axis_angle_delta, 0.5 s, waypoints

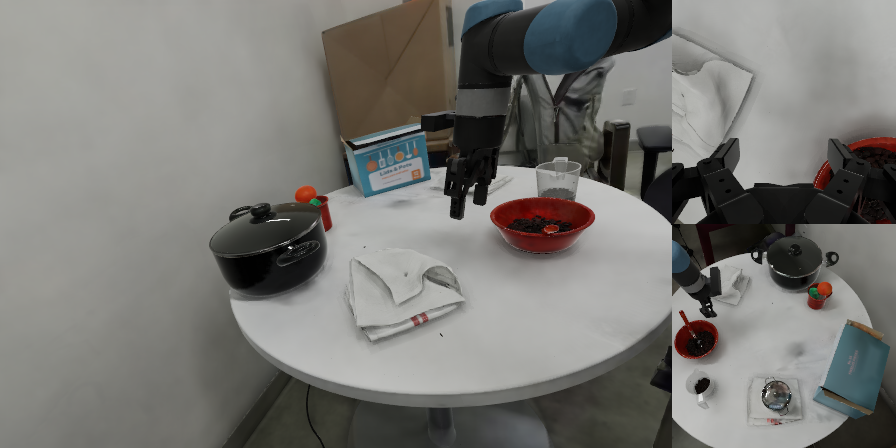R 521 -36 109, 10 14 -99, 8 -99 -13, 78. Camera 221 449 361, 76 -51 -40, -62 -75 -22

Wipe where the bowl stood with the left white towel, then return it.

position: 5.8 16.3 0.2; rotation: -0.19 0.04 0.98 46.6; gripper: 7.8
